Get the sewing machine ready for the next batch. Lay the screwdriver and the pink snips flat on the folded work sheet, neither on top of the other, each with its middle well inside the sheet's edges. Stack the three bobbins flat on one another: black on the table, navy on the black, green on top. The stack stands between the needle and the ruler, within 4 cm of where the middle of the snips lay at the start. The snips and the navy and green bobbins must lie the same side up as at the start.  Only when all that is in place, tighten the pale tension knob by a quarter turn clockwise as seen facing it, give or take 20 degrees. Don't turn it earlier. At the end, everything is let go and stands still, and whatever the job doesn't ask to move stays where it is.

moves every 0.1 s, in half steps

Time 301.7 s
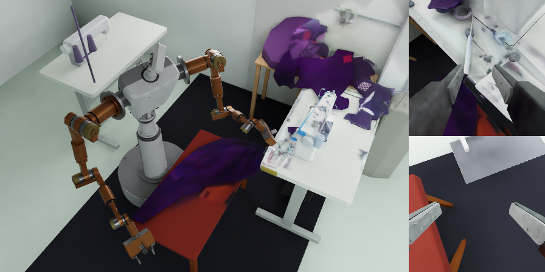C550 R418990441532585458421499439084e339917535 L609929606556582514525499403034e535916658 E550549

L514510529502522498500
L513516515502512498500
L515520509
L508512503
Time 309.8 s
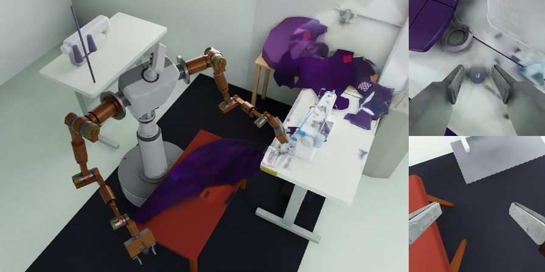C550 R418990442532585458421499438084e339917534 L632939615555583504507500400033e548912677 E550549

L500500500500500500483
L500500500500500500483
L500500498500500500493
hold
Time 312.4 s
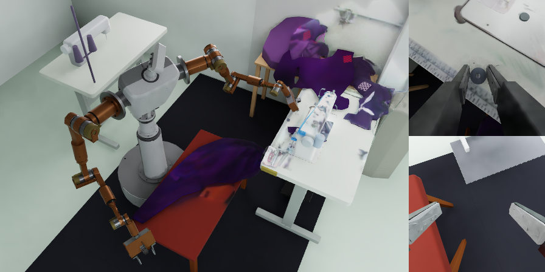C550 R418990442532585458421499438084e339917535 L659935681555583504508500400019e549897719 E550549

L508526503
L506524502
L502514502
hold
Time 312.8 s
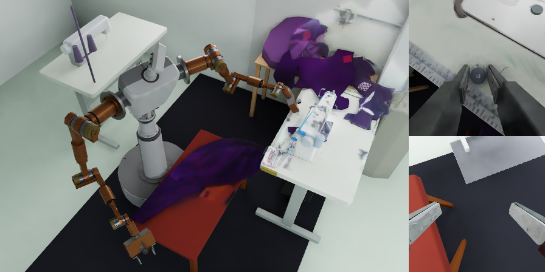C550 R418990442532585458421499438084e339917535 L661939682555583505508501400019e548897718 E550549

hold
hold
L500500500500502500514
L500498500500502500512
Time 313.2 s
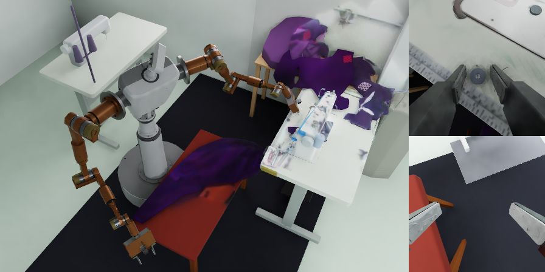C550 R418990442532585458421499438084e339917535 L661939682555583505507501400028e548897718 E550549

hold
hold
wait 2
L490486497
L478470495
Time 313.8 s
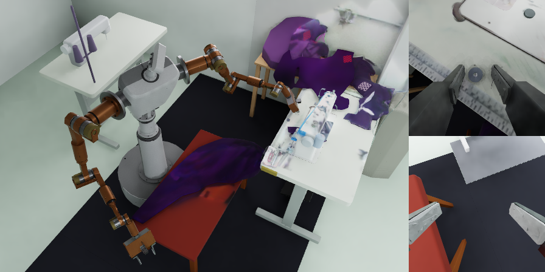C550 R418990442532585458421499438084e339917535 L660936681556583504507500400032e548897718 E550549

L467468484500498500500
L460474473500496500500
L449484453500494500500
L440488436500492500500
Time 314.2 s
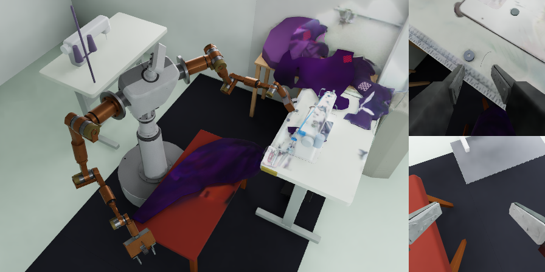C550 R418990442532585458421499438084e339917535 L652932677556583507511501401032e545899718 E550549

L435490426500492500500
L435490428500490500500
L453496447498492500500
L469502460
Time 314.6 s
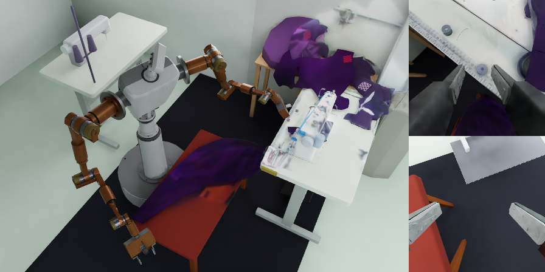C550 R418990442532585458421499438084e339917535 L638930661555583509517500401032e542905707 E550549

L491512481
L508520493
L508512499
hold
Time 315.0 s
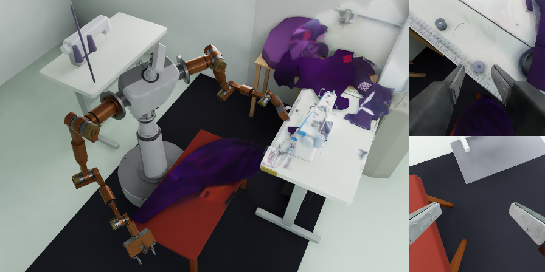C550 R418990441532585458421499438084e339917535 L638933660555583510517501401032e542906706 E550549

hold
hold
L506510500500498502500
L512520499
L514520499
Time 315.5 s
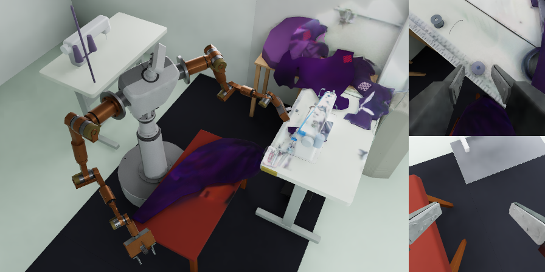C550 R418990441532585458421499438084e339917535 L639935660554584510518501402032e542906705 E550549

L512518501
L510518501
L510518501
L506510502
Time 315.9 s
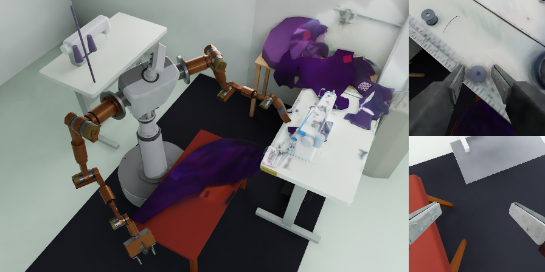C550 R418990441532585458421499438084e339917535 L642939660554584510518501402032e542906705 E550549

hold
hold
hold
L500498500500500500483
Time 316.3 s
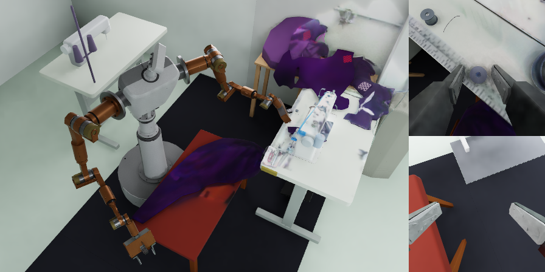C550 R418990441532585458421499438084e339917535 L642939660554584510518501402026e542906705 E550549

L500498500500500500484
L500500500500500500494
hold
hold
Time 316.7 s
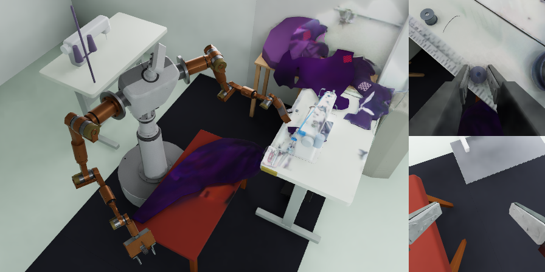C550 R418990441532585458421499438084e339917535 L642939660554584510518501402019e542906705 E550549

hold
L496486500500500500507
L494470500
L501468514500496498500
L508472528500494498500
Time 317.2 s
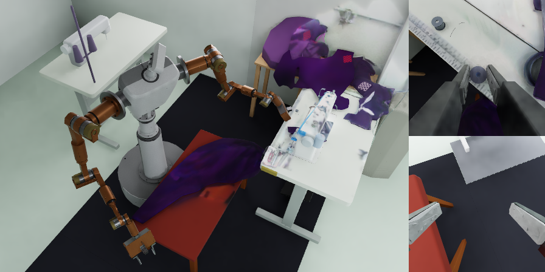C550 R418990441532585458421499438084e339917535 L641935662554584511519500402019e543906705 E550549

L517484543500492500500
L524492555500488500500
L526494560500486500500
L528494562500488500500
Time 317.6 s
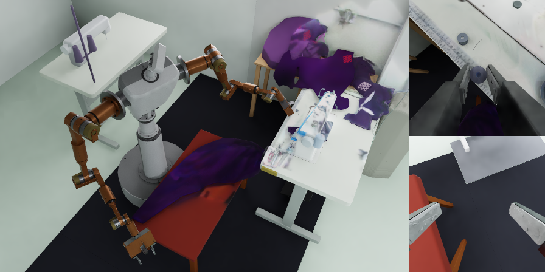C550 R418990441532585458421499438084e339917535 L646933673553584515528500404019e545904708 E550549

L527498546500492500500
L522504533502494500500
L521508517
L519512509
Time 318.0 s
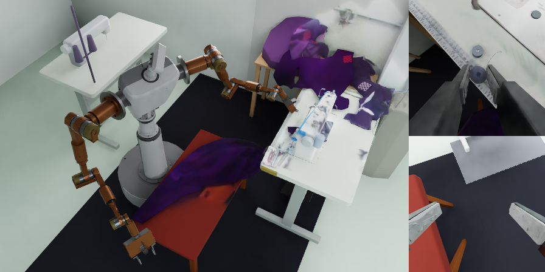C550 R418990442532585458421499438084e339917535 L651934679552583518531501405019e547903710 E550549

L510506505
hold
hold
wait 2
L514502503
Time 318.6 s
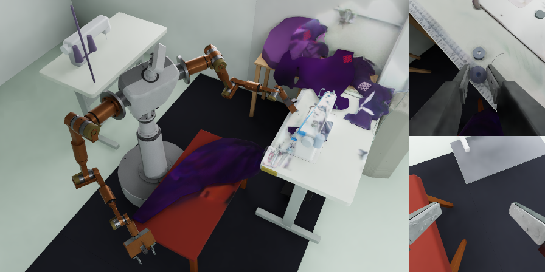C550 R418990441532585458421499438084e339917535 L652935680552584518531501405019e548902710 E550549

L530502506
L537500510
L537502510
L526506506
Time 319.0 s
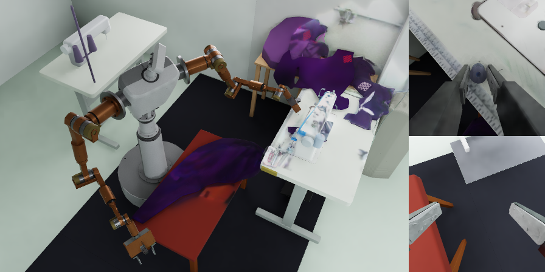C550 R418990441532585458421499438084e339917535 L659935682552583518531501405019e552901709 E550549

L516510503
L506506502
hold
hold
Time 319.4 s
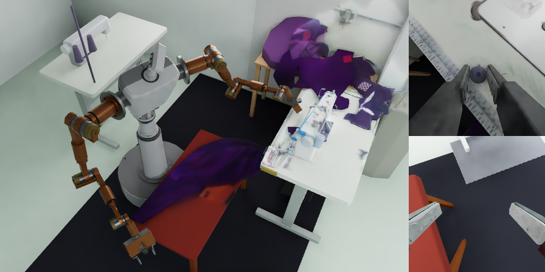C550 R418990441532585458421499438084e339917535 L660937682552584518531501405019e552901709 E550549

hold
L500500500498500500514
L500500500498500500512
hold
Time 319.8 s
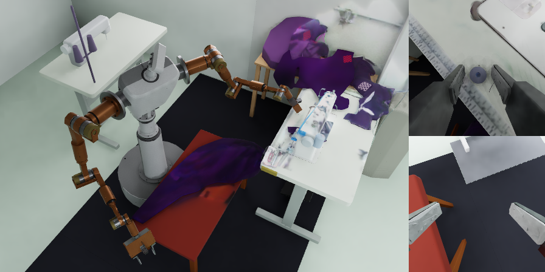C550 R418990442532585458421499438084e339917535 L660937682552584518531500405031e552901709 E550549

hold
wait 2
L490484495
L479468489
L472470476
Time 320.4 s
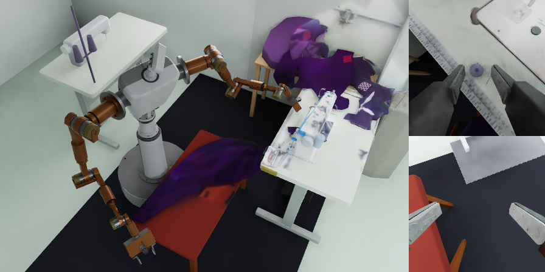C550 R418990442532585458421499438084e339917535 L658932681552583517531500405031e552901708 E550549

L469476462500498500500
L466486438500496498500
L463492418500496498500
L453494397500494498500
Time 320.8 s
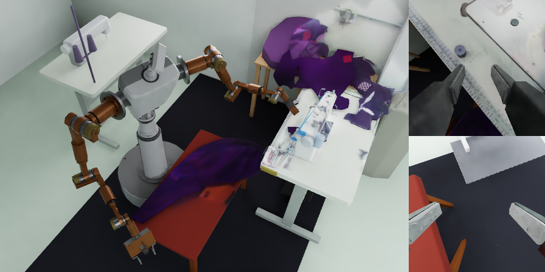C550 R418990442532585458421499438084e339917534 L650929668553583520535500406031e552904701 E550549

L447492383500492498500
L444492375
L446490375500498498500
L446494375500506498500
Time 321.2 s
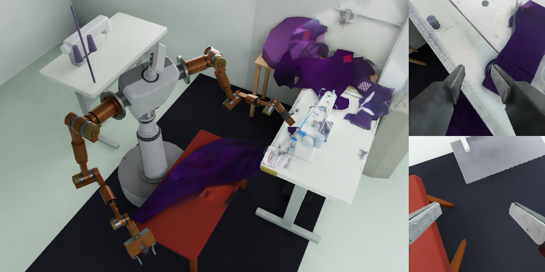C550 R418990442532585458421499438084e339917534 L639927642553582521537500407031e552909683 E550549

L448498373500514498500
L450502375500524498500
L450506373500532498500
L452506377500536498500
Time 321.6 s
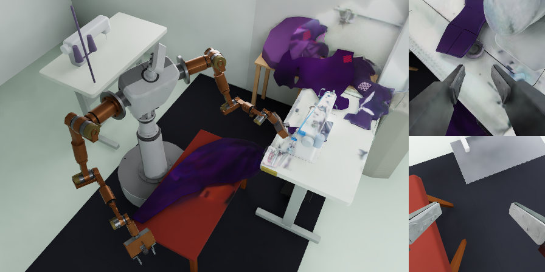C550 R418990442532585458421499438084e339917535 L628928616558581511519500402031e550911671 E550549

L450506373500538498500
L457506389500532498500e483506455
L464504404500528500500e485504459
L473506428500522500500
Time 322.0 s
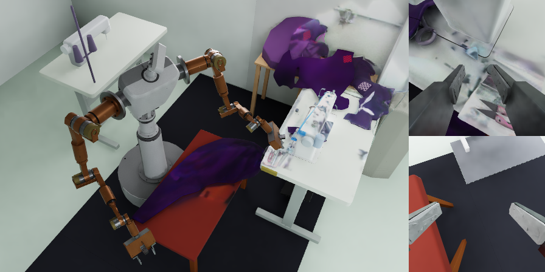C550 R418990442532585458421499438084e339917535 L620929593559581497496500400031e547912663 E550549

L485508451500514498500
L500516476500506500500
L511522489
L508512497
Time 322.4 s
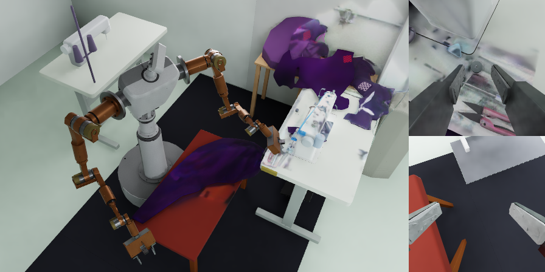C550 R418990442532585458421499438084e339917535 L620933588559580495491500400031e547912661 E550549

hold
hold
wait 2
L508510501
L514520503
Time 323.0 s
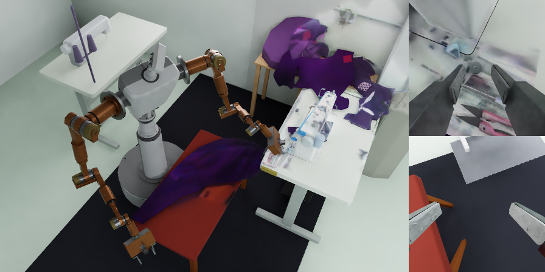C550 R418990442532585458421499438084e339917535 L620934587559581494490500400031e547912661 E550549

L514522503
L512520501
L512518499
L510516499
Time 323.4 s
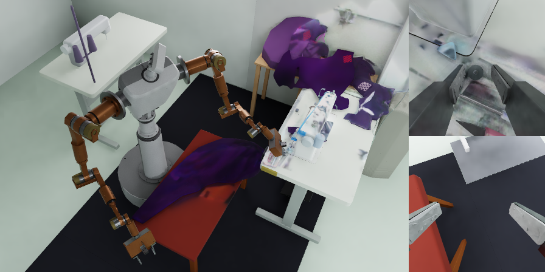C550 R418990442532585458421499438084e339917535 L623938587559581494490500400031e547912662 E550549

L506508500
hold
hold
hold
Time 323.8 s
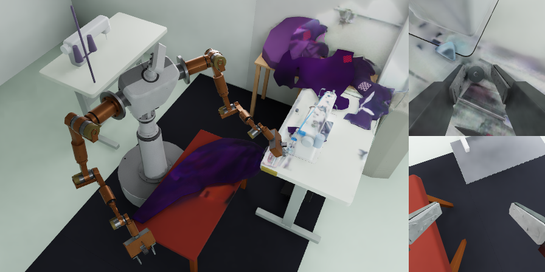C550 R418990442532585458421499438084e339917535 L623939587559581494490500400031e547912662 E550549

L500500500500502500484
L500500500500502500484
L500500500500500500494
hold
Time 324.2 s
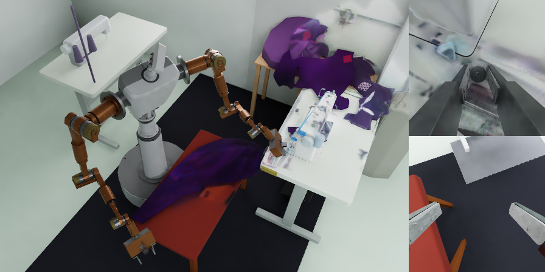C550 R418990442532585458421499438084e339917535 L623939587559581494490500401019e548912663 E550549

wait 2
L488486501500500500506
L478472503
L481468517500494498500
L486470529500490498500
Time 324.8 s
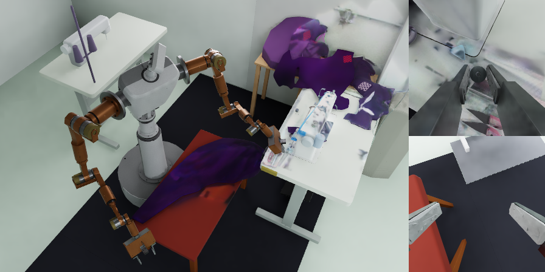C550 R418990442532585458421499438084e339917535 L621933591560580496493500400019e547912663 E550549

L501476552498482500500
L517480571498474500500
L526480599500466500500
L532476616500462500500
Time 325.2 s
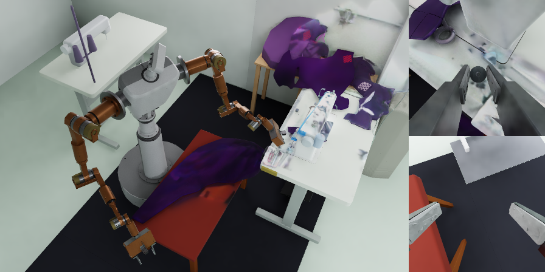C550 R418990441532585458421499438084e339917535 L624929607559581507514499401019e546913667 E550549

L538482624500470500500
L542488624500480500500
L544496625500488500500
L546502623502494500500e495492580
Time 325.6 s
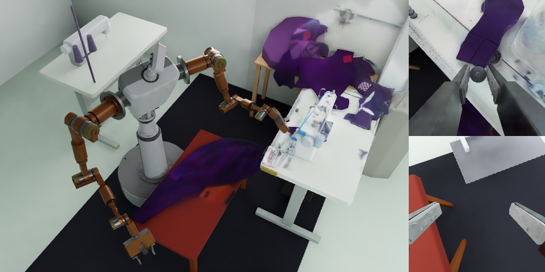C550 R418990441532585458421499439084e339917535 L633927633557580515527499404019e548911680 E550549

L544504621502496500500e491488579
L544504621
L546504625500496500500
L548504625
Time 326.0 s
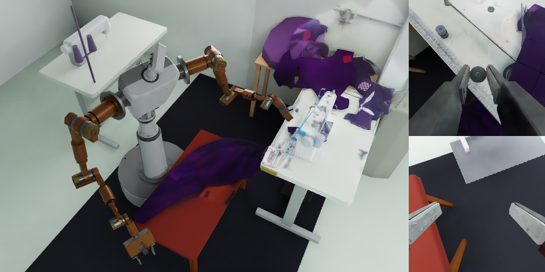C550 R418990441532585458421499439084e339917535 L641928655557580517529499404019e546909695 E550549

L541504609500496500500
L534502596
L528504566
L525508544
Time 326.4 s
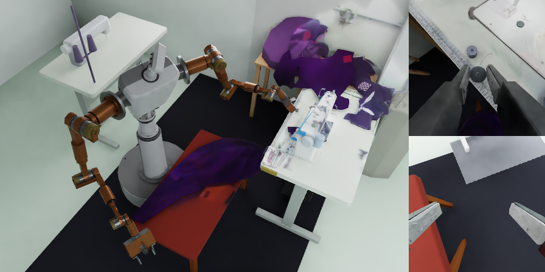C550 R418990441532585458421499438084e339917535 L650929677557580518531499405019e545904708 E550549

L522510525
L519512513
L510508505
L504502502
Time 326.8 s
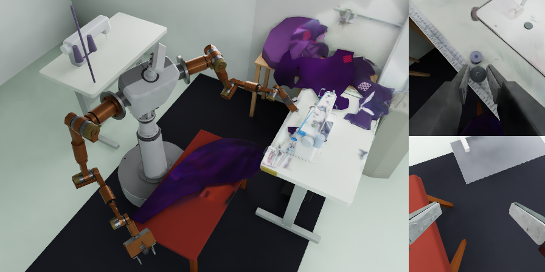C550 R418990442532585458421499438084e339917535 L653931679557580518531499405019e546903709 E550549

hold
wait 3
L512502505
L525504510
L531508512
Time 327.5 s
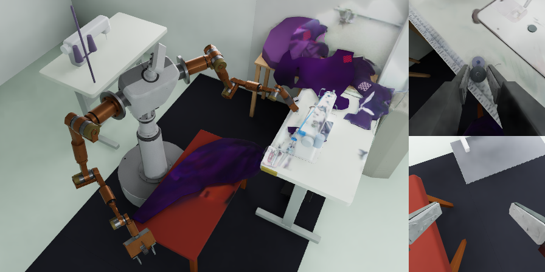C550 R418990442532585458421499438084e339917535 L656932681556580518531500405019e547902710 E550549

L531510512
L523510509
L512510505
L506506502
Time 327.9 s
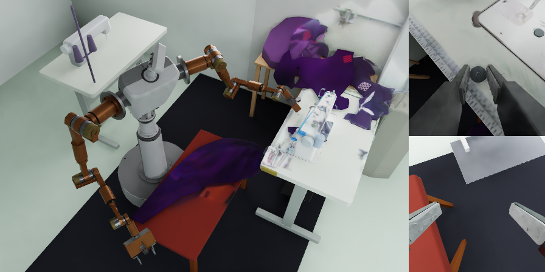C550 R418990442532585458421499438084e339917535 L660934683557580518531500405019e549902710 E550549

hold
hold
hold
L500500500500498500514
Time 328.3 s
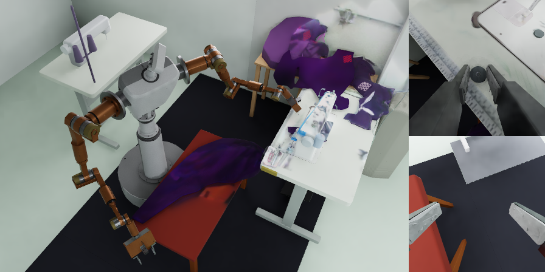C550 R418990442532585458421499438084e339917535 L660934683557580518531500405024e549902710 E550549

L500500500500498500512
hold
hold
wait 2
L492484499
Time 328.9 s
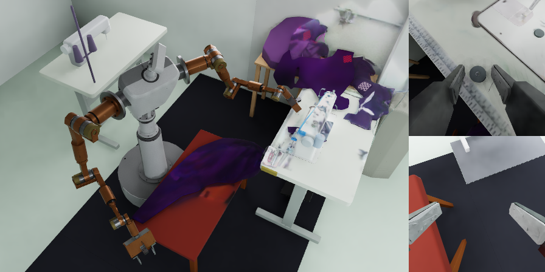C550 R418990442532585458421499438084e339917535 L660934682556581518531500405032e549902710 E550549

L484470495
L488466493499508492500
L495468492499514484500
L506472494498518476500
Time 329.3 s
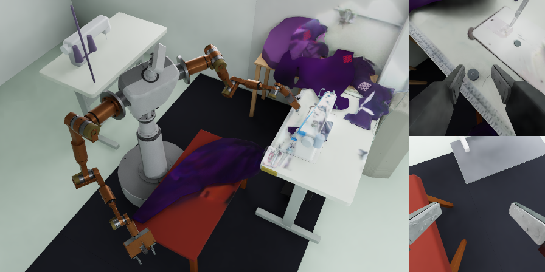C550 R418990441532585458421499439084e339917535 L660926680565575513524496403032e545901713 E550549

L513480491498524470500
L517478491497532460500
L519474491497538454500
L519476491497540452500
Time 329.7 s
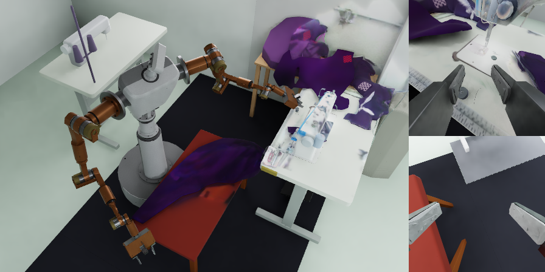C550 R418990441532585458421499439084e339917535 L664920676586551491496490401032e530900721 E550549

L521474489495540450500
L519474489495540450500
L519472489495540450500
L517476491497534456500
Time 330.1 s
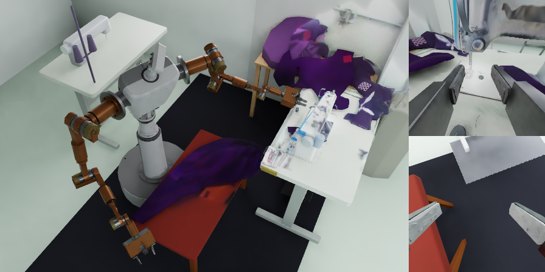C550 R418990442532585458421499439084e339917535 L668914673592520466467493406032e521899725 E550549

L515478491498530464500
L517486491496522474500
L519488489497514482500
L519492487499506490500
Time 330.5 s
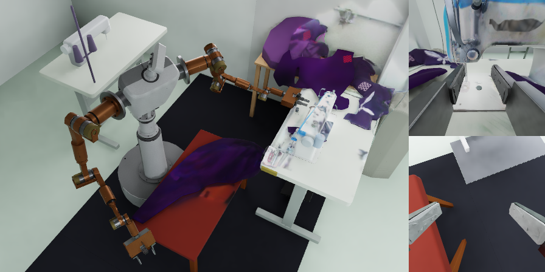C550 R418990442532585458421499438084e339917535 L671912671587501450450500413032e525900724 E550549

L521496487
L513498491
L504498498
hold
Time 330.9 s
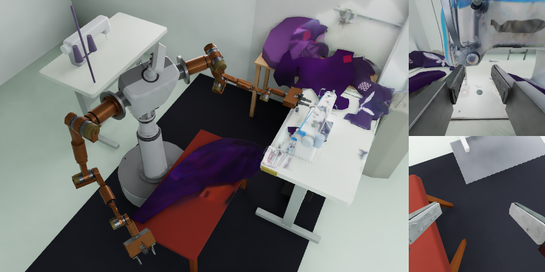C550 R418990442532585458421499438084e339917535 L674911670587500450450500413032e528900723 E550549

hold
L516496499500502500505
L532494498500502500505
L534492494
L529496488
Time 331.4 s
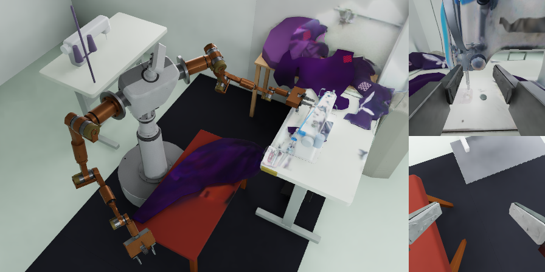C550 R418990442532585458421499438084e339917535 L679911670587500450450501413036e533899722 E550549

L525498486
L523498486
L514498493
L504498498
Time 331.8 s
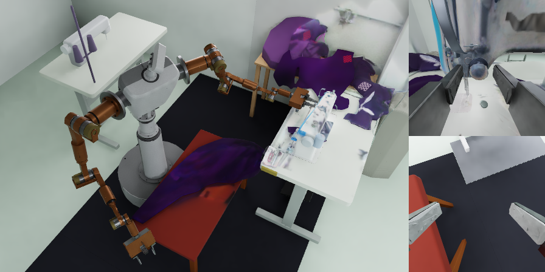C550 R418990442532585458421499438084e339917535 L683910668586500450450501414036e537900721 E550549

hold
hold
L500500500500500500480
L500500500500500500480
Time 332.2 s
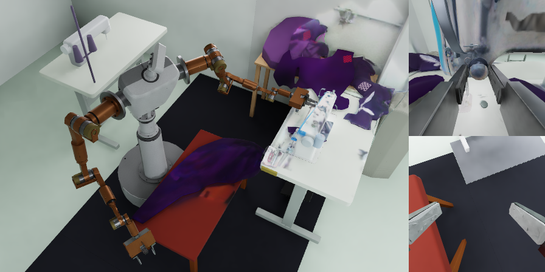C550 R418990442532585458421499438084e339917535 L683910667586500450450501414023e537900721 E550549

L500498500500500500493
L500500500500500500494
L500500500500500500494
L500500500500500500494
L500500500508500495504
L500500500517500491500
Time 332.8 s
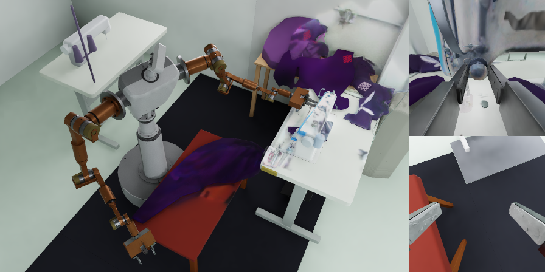C550 R418990442532585458421499438084e339917535 L683910667586500450450506414023e537900720 E550549

L500500500533500482500
L500500500544500473500
L500498500550500469500
L500498500554500469500
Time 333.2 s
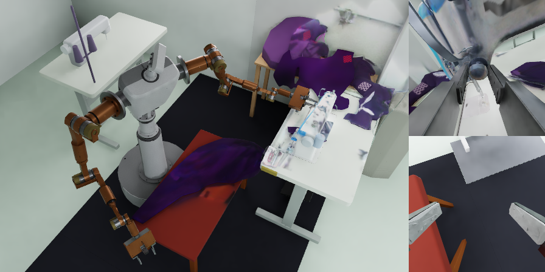C550 R418990442532585458421499438084e339917535 L683910668586500449455545423023e537902718 E550549

L500498500556500468500
L502500500556500466500
L502500500556500466500
L500498500556500468500
